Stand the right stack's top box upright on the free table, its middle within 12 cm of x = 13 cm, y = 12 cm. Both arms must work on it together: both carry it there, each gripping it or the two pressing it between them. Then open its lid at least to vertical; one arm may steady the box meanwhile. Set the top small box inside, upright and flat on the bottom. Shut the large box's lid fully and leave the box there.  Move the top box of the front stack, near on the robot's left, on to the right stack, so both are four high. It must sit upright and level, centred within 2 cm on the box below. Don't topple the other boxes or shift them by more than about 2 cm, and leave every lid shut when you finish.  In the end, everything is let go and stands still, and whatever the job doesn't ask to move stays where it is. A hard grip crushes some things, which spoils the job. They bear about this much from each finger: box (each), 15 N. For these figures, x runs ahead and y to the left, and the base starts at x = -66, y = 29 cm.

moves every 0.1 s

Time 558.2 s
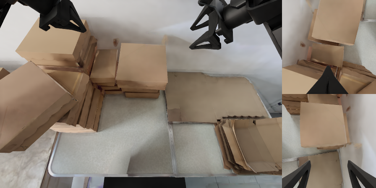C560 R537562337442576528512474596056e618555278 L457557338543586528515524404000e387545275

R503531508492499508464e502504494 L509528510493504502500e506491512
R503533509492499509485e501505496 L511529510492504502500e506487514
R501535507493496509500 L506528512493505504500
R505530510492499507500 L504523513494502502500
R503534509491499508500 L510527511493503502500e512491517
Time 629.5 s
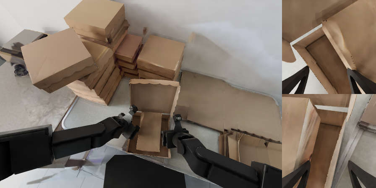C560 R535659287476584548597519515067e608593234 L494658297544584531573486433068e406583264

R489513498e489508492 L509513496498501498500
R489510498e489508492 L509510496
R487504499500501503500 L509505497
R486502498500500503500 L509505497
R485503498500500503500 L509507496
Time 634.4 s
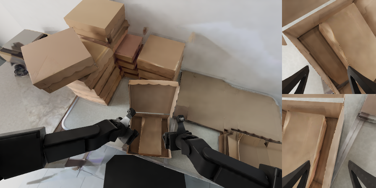C560 R536654283473587541596524513068e612591232 L492655289547586521572477434069e402581261

R503464494 L492463505
R503464493e510493495 L492461507
R501476495e506496495 L492473509e489492495
R501488496 L493486509e493496495
R505498497 L492496509
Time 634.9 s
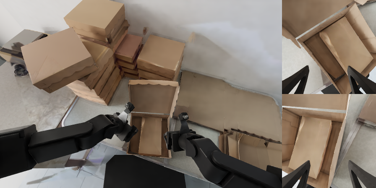C560 R535644281471586541596525515068e614590231 L491643290548585523571478434069e398578261

R505498497 L493500502
R505498498 L492500502
R505498497 L493500502
R504498499 L493500503
R503499500 L495499503
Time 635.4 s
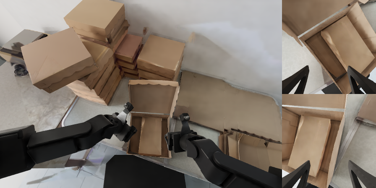C560 R536644281472587541596525514068e615589230 L490644291547585523572479434069e398577260

L498499502
hold
hold
hold
R506490506502493499460 L493495492500500500460
R511481512504486498460 L487489483501501500460
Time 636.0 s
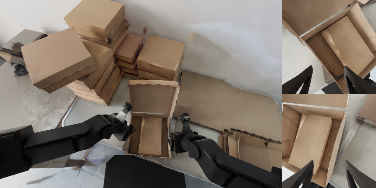C560 R537643280470587539595524520045e617587231 L488642290546585524572480434046e396576259

R517475519506483497460 L484489476503502498460
R514472525507482498465 L488491475505503496465
R512474520506482499481 L494497478506503495481
R513476518505483498500 L498501482506503495500
R514477520505483497500 L500505483505504496500
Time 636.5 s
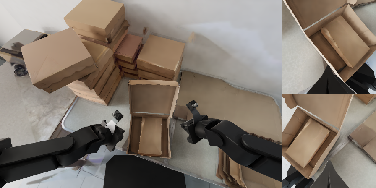C560 R544630289460584537584517551000e630571240 L484638283553578533568483429000e389572251

R512476523505483499500 L500506484505504496500
R513477529506484499500 L498507485506503496500
R516480534506484497500 L497509485506503497500
R517485539505486497500 L496512484505503498500
R518486544505488497500 L495512486505503498500
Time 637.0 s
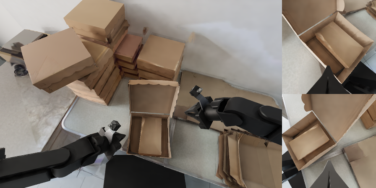C560 R547619299449581528561512578000e636557248 L485637278563567540563487423000e387571247

R516492534503493497500 L495511489502502499500
R515491535503493498500 L494512489502502499500
R513489534503489498500e498492514 L496510490505502498500
R514490536504494498500e497495513 L495512488502502500500
R512490539504494499500 L495512487502502499500
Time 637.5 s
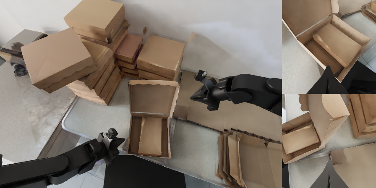C560 R553614311447582522545505589000e636552254 L485638275568559544559491420000e386572245

R508488535503488499500 L496509490505502497500
R506488536503493500500 L495512489
R501494537502495500500 L495513488501502500500
R495498536501492500500 L496509490504503499500
R492497542502493500500 L495511489504502499500
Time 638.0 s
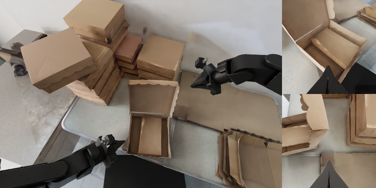C560 R554609325444581516528501596000e632551264 L484639273572551547556495418000e386572243

R488498544 L495512488503502499500
R483506538 L496512488503502499500
R475510533 L497511489503502499500
R468508524 L502515492502502499500
R465507517 L507519496501502499500
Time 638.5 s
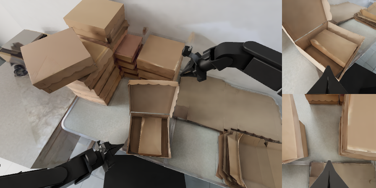C560 R544611339444581517528499596000e622555276 L483641271575544548554499416000e387573241

R461507508 L509521499502502500500e512516497
R458506505 L514520501e515518498
R458506503e473518514 L512521505
R458506501e472519513 L512520510
R458505499 L507518508
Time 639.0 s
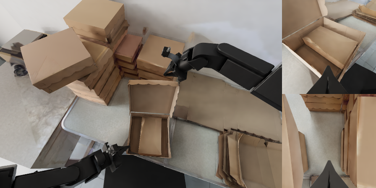C560 R526613341445581517528498596000e612561282 L489649270577544547552499415000e392580241

R462507495 L502516506
R471504486 L498514506
R476500478 L499512505
R482495472499497501500 L502508505
R486492471500497502500 L502506505
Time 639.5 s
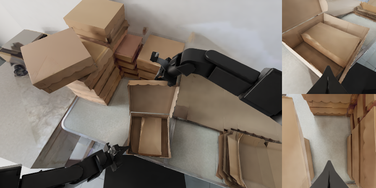C560 R516613333444581518528499596000e608567281 L489653271577544547552500415000e394582241

R489491467 L502505504
R493494459 L502504504
R495496466 L502504504
R495497465 L502504504
R496498464e506513482 L502504504
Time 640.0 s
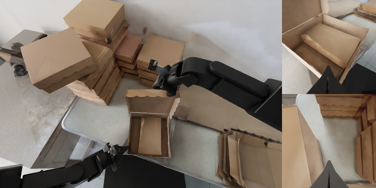C560 R514610320444581518529499596000e611570276 L489653271577543547552500415000e395582241

R497498465e505512483 L501503504
R496501465 L500503503
R498499468 L499503502
R497500469 L498503501
R495503466 L498502501
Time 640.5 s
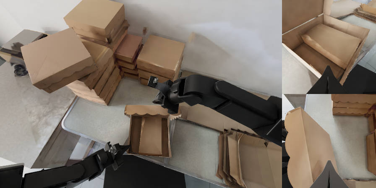C560 R514611305444581518528499596000e614575267 L490653272577543547552500415000e395582242

R495505466 L498503501
R495507466 L498503501
R495510470 L489499499
R497511478 L480495497
R497514475 L470489495
